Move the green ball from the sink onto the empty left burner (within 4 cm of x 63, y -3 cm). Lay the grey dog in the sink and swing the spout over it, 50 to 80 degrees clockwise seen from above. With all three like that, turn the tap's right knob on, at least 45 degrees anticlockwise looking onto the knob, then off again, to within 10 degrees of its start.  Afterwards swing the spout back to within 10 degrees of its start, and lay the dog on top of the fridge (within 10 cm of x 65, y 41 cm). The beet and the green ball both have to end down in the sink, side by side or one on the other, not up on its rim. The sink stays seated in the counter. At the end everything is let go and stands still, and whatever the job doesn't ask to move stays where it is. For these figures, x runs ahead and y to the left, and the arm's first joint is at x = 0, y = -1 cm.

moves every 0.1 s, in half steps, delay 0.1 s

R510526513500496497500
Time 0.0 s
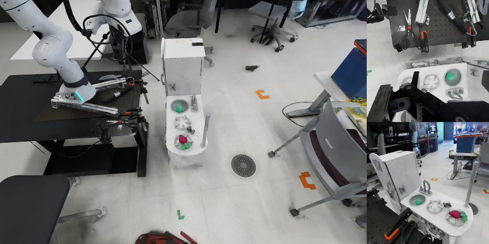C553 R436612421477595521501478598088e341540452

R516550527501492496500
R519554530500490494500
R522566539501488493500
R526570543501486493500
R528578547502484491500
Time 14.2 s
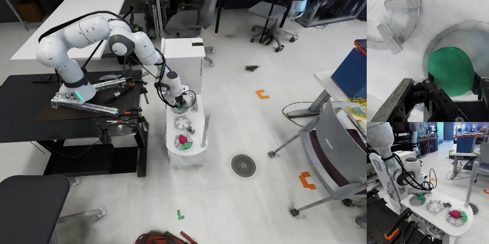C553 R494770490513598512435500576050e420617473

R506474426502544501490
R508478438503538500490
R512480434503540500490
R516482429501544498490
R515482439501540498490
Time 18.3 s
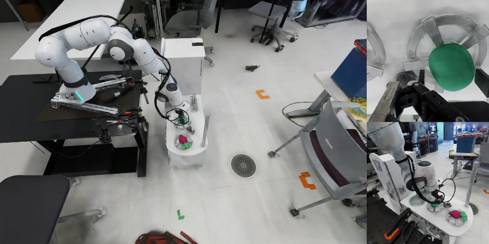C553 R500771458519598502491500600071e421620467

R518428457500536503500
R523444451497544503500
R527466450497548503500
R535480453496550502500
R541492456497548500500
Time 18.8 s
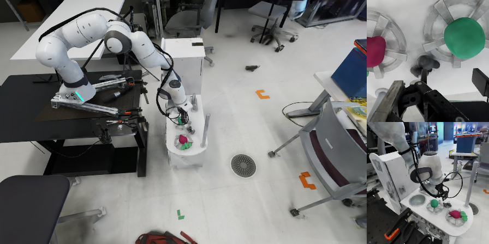C553 R505761448518598499515498599067e420614468

R542500460496544499500
R541508464497538497500
R531514476497526497500
R528514482496522499500
R524514484496520499500
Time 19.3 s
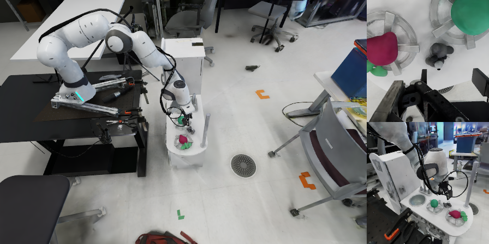C553 R510759442517598496533498594067e420616469

R526510485494520498500
R524510487494518498500
R522508487496518499500
R522508487496518499500
R520508486497516497500
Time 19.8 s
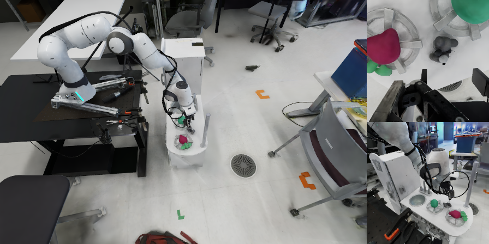C553 R513760439516598494542499591067e421620470

R518508489497512497500
R512508495496510499500
R510508498496508499500
R507508498496506499500
R507508498496506499500
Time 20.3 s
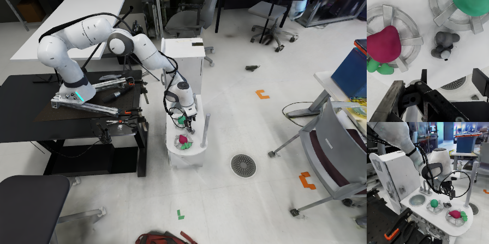C553 R515760438517598493545499589067e421622470

R507506498496506499500
R506506500
R503504500
hold
hold
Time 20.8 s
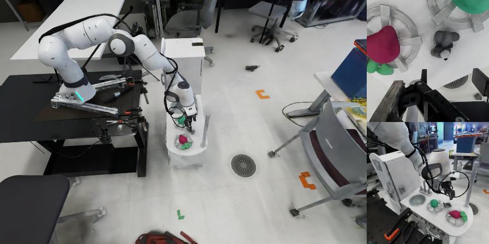C553 R515761438517598491548500588067e420623471

R501498496
hold
hold
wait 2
R499530502
R502560501
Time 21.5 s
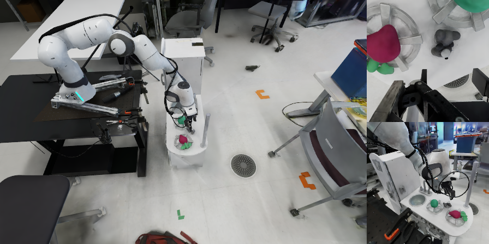C553 R516761437517598490548500588067e420626471

R502562501
R504572498
R507570498
R511562499
R514554499
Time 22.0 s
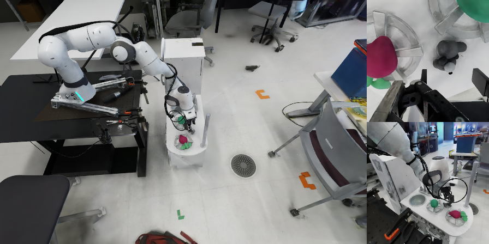C553 R514772438516598490548501588067e419634470

R514546499
R514538499
R513530498
R511522496e495528472
R508520497e495526472
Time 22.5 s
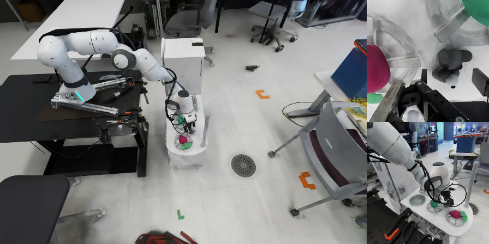C553 R515779438516598490548501588067e418643467

R508520497
R510520498
R508520499
R506516502
R506510502
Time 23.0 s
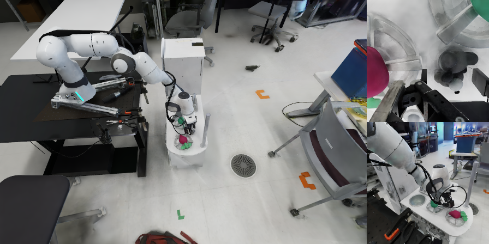C553 R515782437516598490548501588067e417646465

R506506502
R506502502
R504502501503498500460
R504502501503498500460
R503502500503500500460
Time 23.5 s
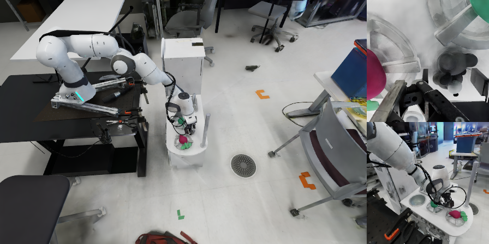C553 R516783438517598490548501588054e417647464

R503502500503500500460
R502502501500500500460
R500502503500498500461
R500500503500498500463
R499500502500500500463
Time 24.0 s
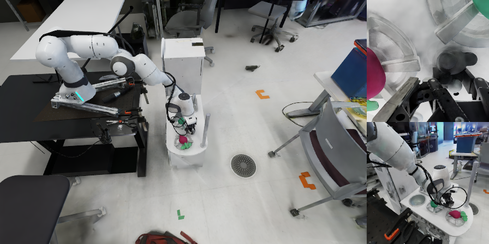C553 R516783437517598491548500588037e417647463

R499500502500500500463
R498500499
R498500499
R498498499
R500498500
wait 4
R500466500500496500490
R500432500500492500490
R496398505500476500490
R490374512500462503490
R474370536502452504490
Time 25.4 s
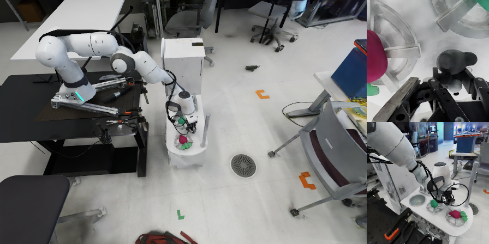C553 R519775437519598492539500592037e418639464

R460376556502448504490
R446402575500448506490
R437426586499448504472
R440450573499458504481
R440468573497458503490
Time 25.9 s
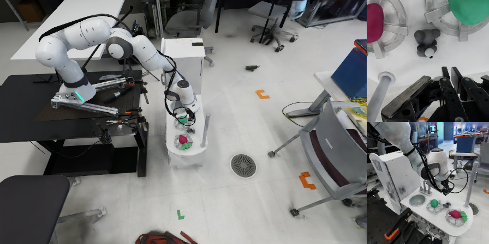C553 R516759450519598499510499600004e421620465

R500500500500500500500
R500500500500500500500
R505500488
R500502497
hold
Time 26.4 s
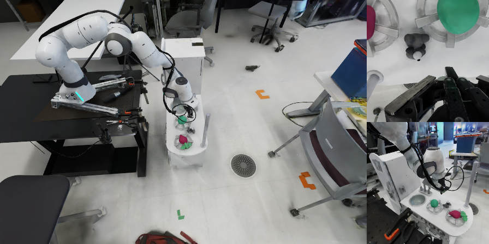C553 R515758452519598500505499600000e421616466

hold
R498508477499500502540
R498510462499500502540
R500512457499500502540
R501512453497498500540
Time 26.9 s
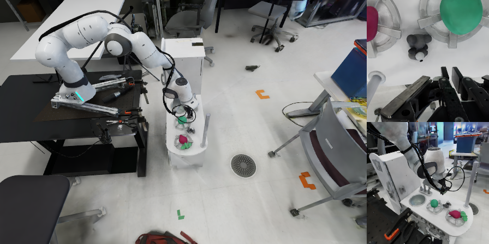C553 R514758450519598500506499600016e421616465

R500512457497498500540
R500512463497498500535
R502510470497498500526
R502508473497496500518
R504508474497496500509
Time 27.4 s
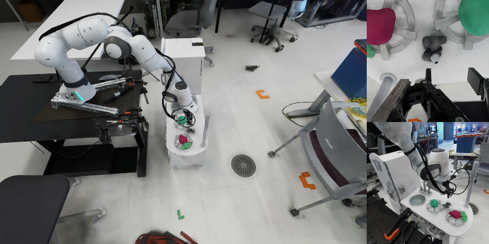C553 R514760443519598499507499600064e421617462

R502508476
R502508476
R501508477
R501506483
R502504489
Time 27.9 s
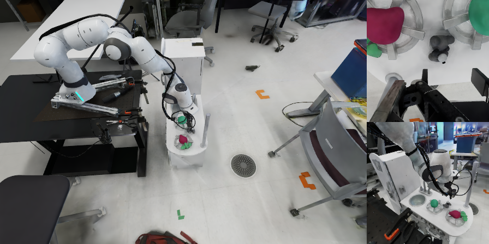C553 R514761440519598499507500600065e421618460

R502504494
R503504497
R501504496
R501502496
R501502496
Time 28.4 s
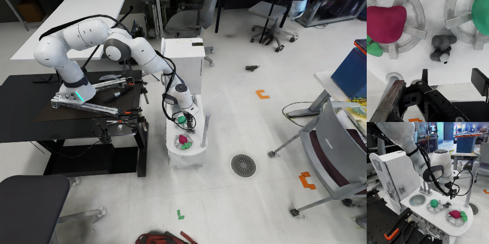C553 R514761439519598499505500600065e421619460

hold
hold
hold
hold
R499530502500508500500
R499558502500514500500
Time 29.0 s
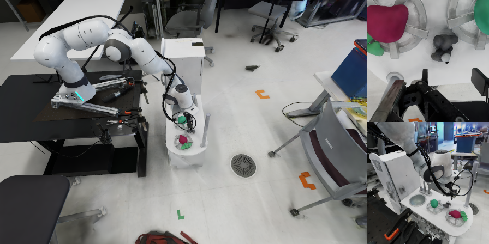C553 R514762439519598499505500600065e421621460

R502560501500516500500
R503568503500516500500
R507564504500514497500
R510556503500512497500
R512550505500510497500
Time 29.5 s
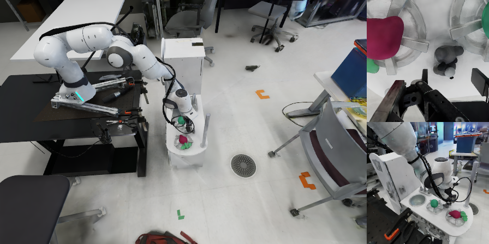C553 R513773439517598498510500599065e420630459

R513542503500508497500
R512534505500508497500
R512528505500508497500
R510520503500508497500
R509516502500506497500
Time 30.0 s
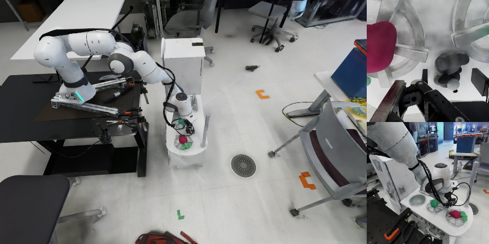C553 R513780439518598498511500599065e419638459

R507516504501506498500
R506518502501506498500
R506518502501506498500
R506514500501508498500
R506508500501508498500
